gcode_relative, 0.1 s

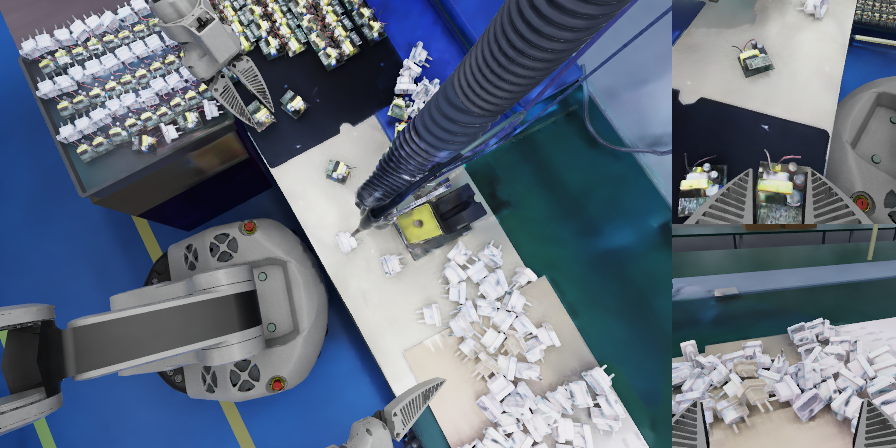R 511 -228 133, 90 -1 -44, -1 -100 0, 119. L 303 383 67, 31 -46 -83, -83 -56 0, 38. Base. Camera 387 35 710, 3 15 -99, 98 -21 0

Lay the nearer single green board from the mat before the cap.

T2 G91 G1 X-1.1 Y0.8 Z-0.7 A0.1 B0.2 C0.1 S27.5
